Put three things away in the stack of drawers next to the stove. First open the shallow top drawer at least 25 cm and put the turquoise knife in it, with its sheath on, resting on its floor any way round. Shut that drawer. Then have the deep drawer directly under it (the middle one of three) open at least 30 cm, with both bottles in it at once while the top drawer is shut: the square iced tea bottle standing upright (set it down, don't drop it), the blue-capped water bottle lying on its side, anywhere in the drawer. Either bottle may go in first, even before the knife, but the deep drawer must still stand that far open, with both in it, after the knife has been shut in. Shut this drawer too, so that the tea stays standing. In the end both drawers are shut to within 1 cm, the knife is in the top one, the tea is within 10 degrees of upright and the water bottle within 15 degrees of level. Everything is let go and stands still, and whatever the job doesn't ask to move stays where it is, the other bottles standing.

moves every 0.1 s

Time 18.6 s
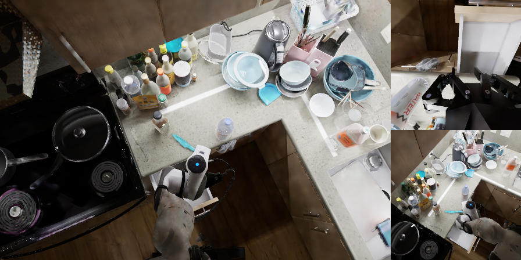C577 R508853285502600507410505457061e491709197

R497501521496481498500
R497501524496480498500
R498502524495479498500
R499502522495480499500
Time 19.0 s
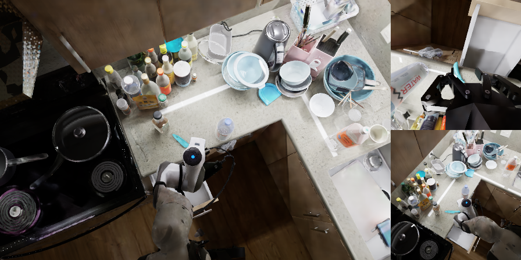C577 R508852296506599510421511440065e490713200

R500502521495482499506
R499503517495484499506
R498504513495486500500
R497504510495487500500
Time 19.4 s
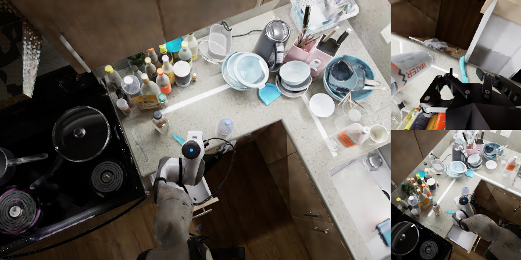C577 R509850304508599513429515431072e491716202

R496505506494489501500
R496505501494491502500
R496505500494492502500
R496505500494492502500
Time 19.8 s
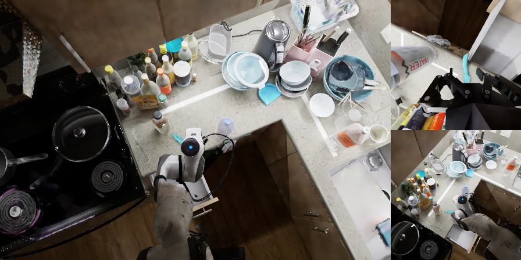C577 R509850307509599514434516427072e491718203

R496504501494491501500
R496504501494491501500
R496505499494493502500
R496506496494494503500
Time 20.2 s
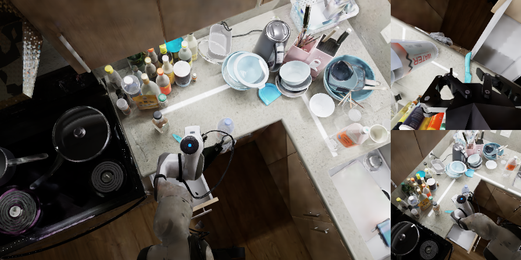C577 R509850309510598515437518424072e491719204

R496506493493495503500
R496506492493496503500
R495505491493496503500
R495505491494496503500
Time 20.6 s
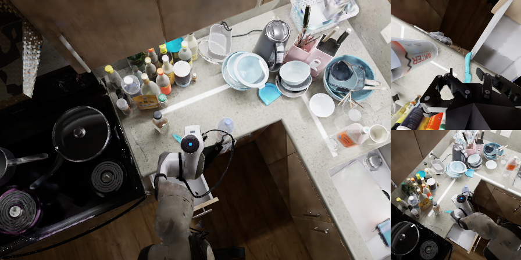C577 R508850309509599513439516423072e491719205

R496504492495497502500
R498503494496498502500
R498502496
R499501498
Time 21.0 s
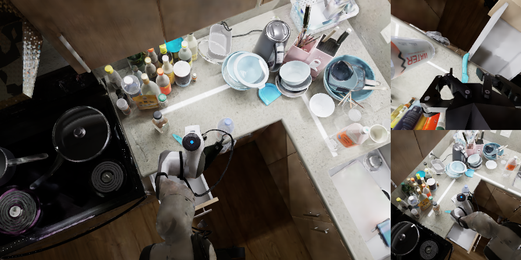C577 R508851308507599509440512421072e493720205

hold
hold
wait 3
R499509499498501501500
R498517497496500503500
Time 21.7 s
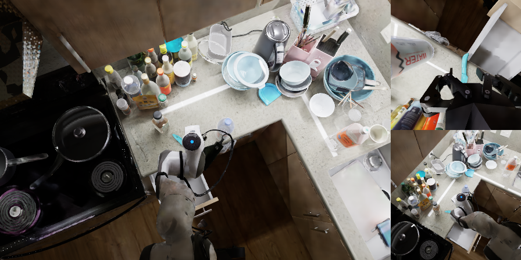C577 R507852307507599508440510420072e493720206

R496528497494500505500
R496536497493500507500
R497535500494500506500
R498531503496500505500
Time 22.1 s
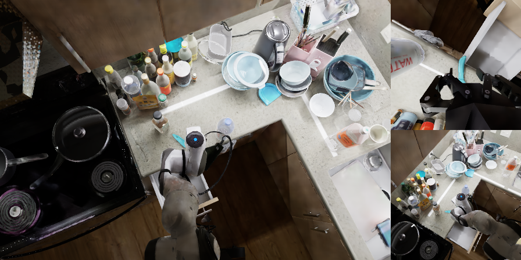C577 R507861305502600501440502420072e496725209

R498525505498500503500
R496520505
R495512504500501502460
R496506504500501502460
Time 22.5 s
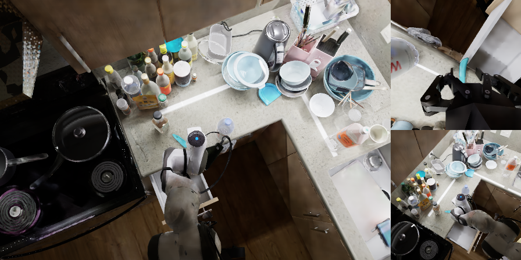C577 R507867305501600499441500419063e497730211

R497502503501501501460
R498500503501501501460
R498500502501501501460
R498500502500501501461
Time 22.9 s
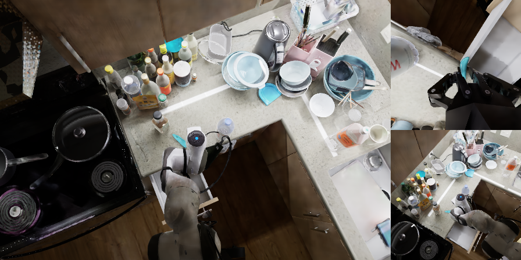C577 R507867306501600500440500420026e497731211

R499501501500500501471
R499501500500500501479
R500501500500500500479
R500501500500500500479
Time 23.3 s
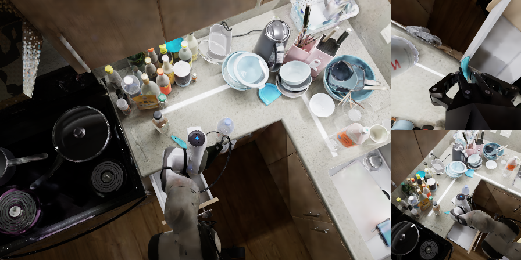C577 R506867306500600500440500420021e497731211

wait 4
R500494500
R500487500
R500477500
R500468499
R501464497
R501463496
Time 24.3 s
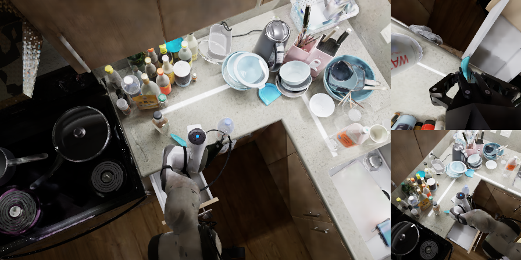C577 R506863307499600500440500420021e497729211

R501471493
R502479491
R502486489
R503490488
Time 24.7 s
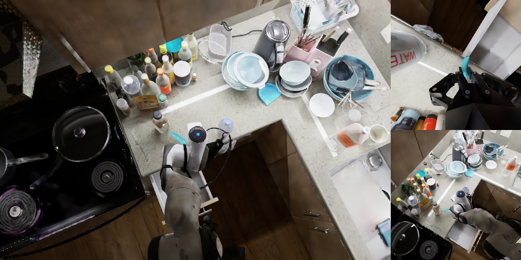C577 R505858309498600501440499420021e497727210

R503491488
R503490489
R503490490
R502492492
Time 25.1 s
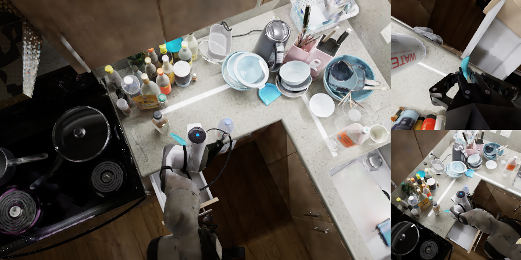C577 R506857307499600500440499420021e497725209

R502495495
R501498497
hold
R501502501
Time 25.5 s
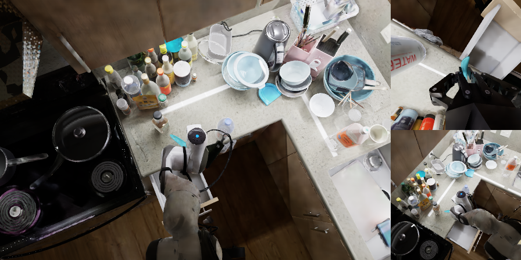C577 R506855305500600499441499419021e497723208

R500503503
R500502504
R500502504
R500502504
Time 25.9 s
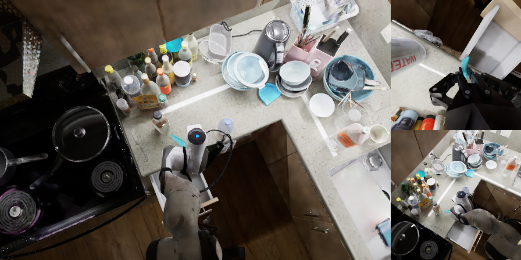C577 R506855305500600499440499420021e497723208

R500502504
R500502504
R500502504
R497502496501504500490
R494502489501508500490
R490502474501514500490
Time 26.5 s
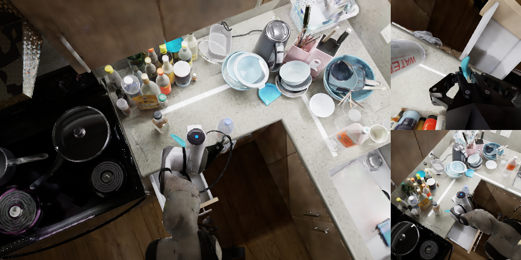C577 R506856304500600500436500423021e496722208

R486501461500520500490
R488497464500516501490
R486493458500518502490
R486490454501521502490
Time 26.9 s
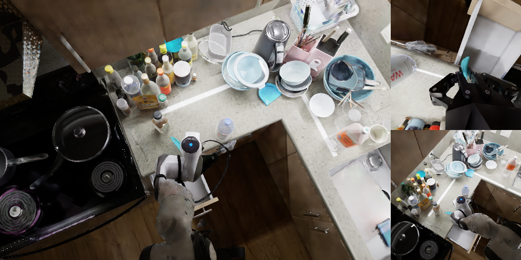C577 R502858296502600499424501434021e492719205

R489490459501518502490
R487491455501520502490
R485491451501522503490
R489491458501519503490
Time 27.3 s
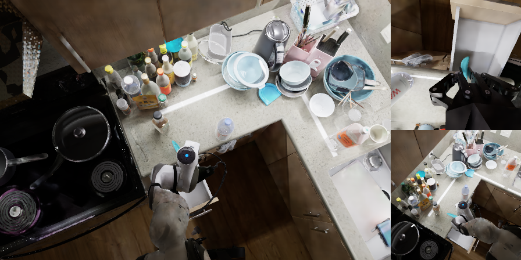C577 R498858286502600500413502450021e489714200

R488491454501520502490
R487491452501522502490
R489491459501518502490
R487491456500520502490
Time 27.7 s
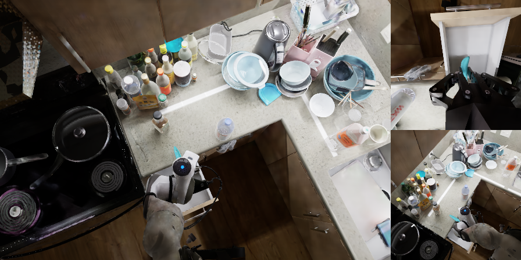C577 R495858275502600500406502467021e486709195

R487491453501522502490
R490491460501519502490
R489491456501520502490
R487492453501522503490
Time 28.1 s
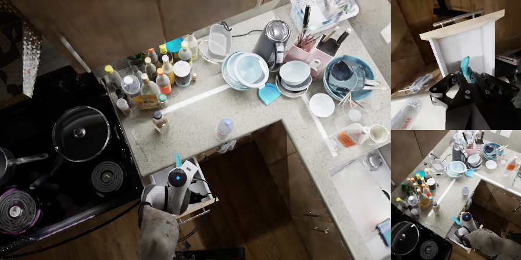C577 R491858265502600499401502486021e483705190

R490492461501519503490
R489497459501521502490
R488503459501523502490
R489516464501524502490
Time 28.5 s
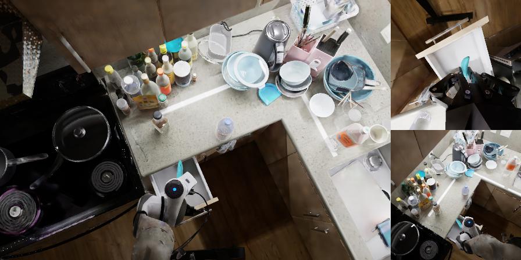C577 R488859256502600499400502504021e481703186

R489528470501523502490
R492532478501520501490
R497540489501517500490
R501546498500514500490
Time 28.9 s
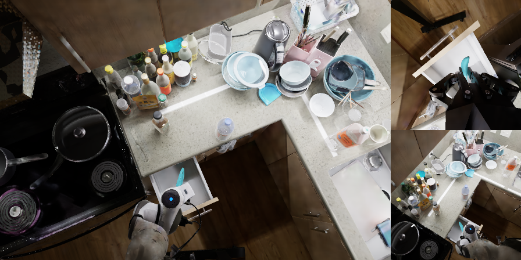C577 R484867247501600500403501525021e477707188

R501551505500513501490
R502542509500510501490
R502544509501508501490
R500546508501507502490
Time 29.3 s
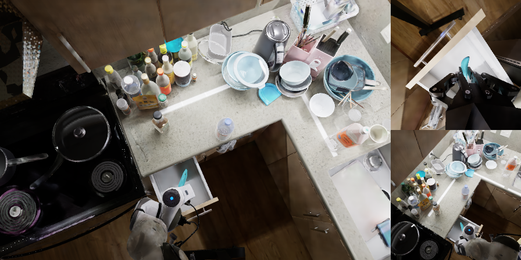C577 R484879248502600499406502533021e476717195

R499548507501506502490
R500549505501504502490
R501547505
R501539504
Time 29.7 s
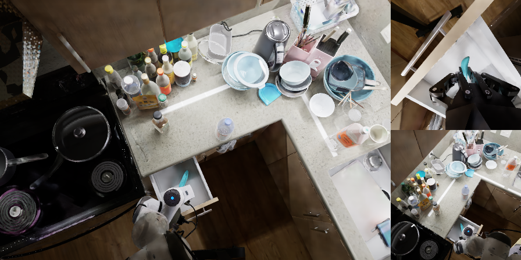C577 R484892248501600499407502537021e477727202

R501532504
R501521504501500502521
R501512504501500502521
R501505503501500502521
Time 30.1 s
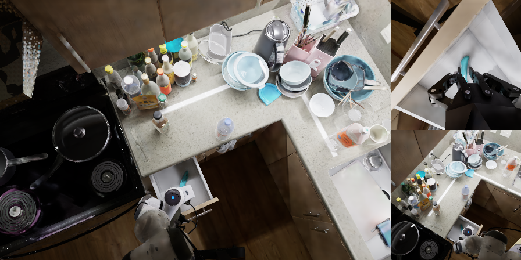C577 R484898249502600500407502537034e477733205

R501502502500500502512
hold
R501502499
R501502498
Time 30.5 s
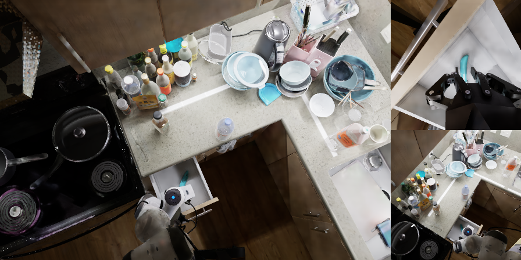C577 R484898250501600500407501538042e477733205

R501502498
hold
hold
hold
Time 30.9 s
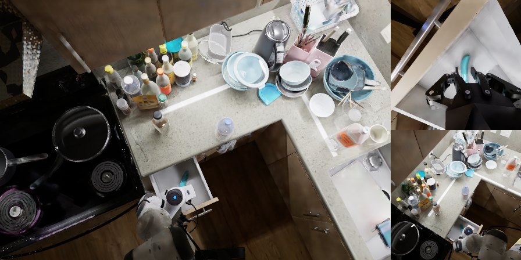C577 R484898249500600500407500537042e479733206

hold
R499489500
R500478500
R500457500
R500438498
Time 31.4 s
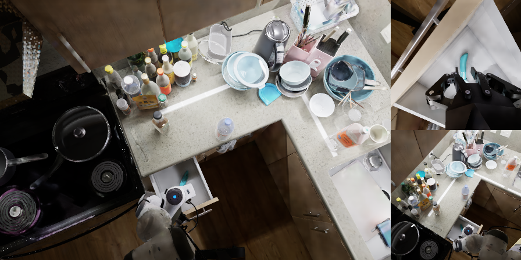C577 R484895251500600501407499537042e478730204

R500424494
R499417489
R499427485
R500439482498502499500
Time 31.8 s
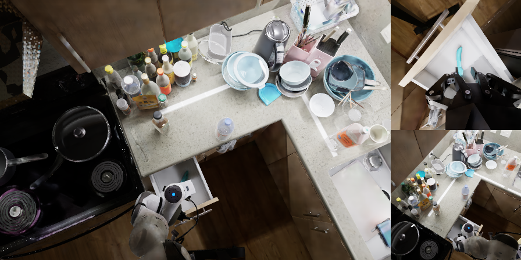C577 R483878254499600502407498536042e477717197

R502460480497502499500
R503476481497502498500
R504487483497501498500
R504492486497501498500
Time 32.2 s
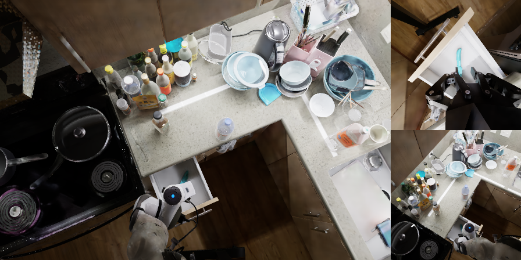C577 R483870252499600502407498536042e477710191

R503492488498501498500
R502492490
R501492492
R499492494
